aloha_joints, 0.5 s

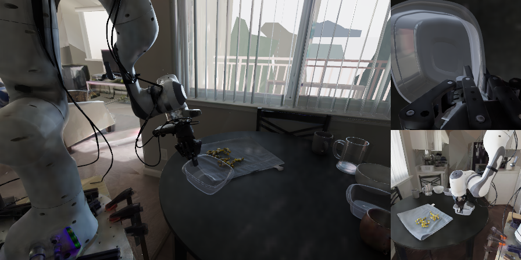R joints -13 9 26 -146 -51 144 41, 440 46 130, 11 -40 -91, -27 87 -41, 16. Camera 62 -544 570, 50 77 -39, 84 -54 1
[-0.233, 0.156, 0.457, -2.547, -0.894, 2.518, 0.712, 0.18]

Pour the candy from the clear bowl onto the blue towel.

[-0.108, 0.381, 0.356, -2.576, -1.454, 2.440, 1.229, 0.00]
